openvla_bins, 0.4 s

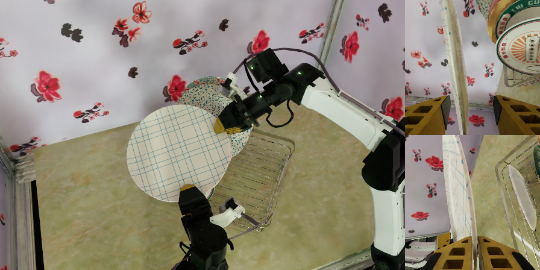R 41 -13 912, -82 53 20, 36 22 91, 3. L -31 137 859, -29 -70 65, 14 65 75, 44. Camera 964, 0 -68 -73

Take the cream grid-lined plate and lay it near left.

128 128 129 128 129 128 0 127 127 129 127 127 127 30
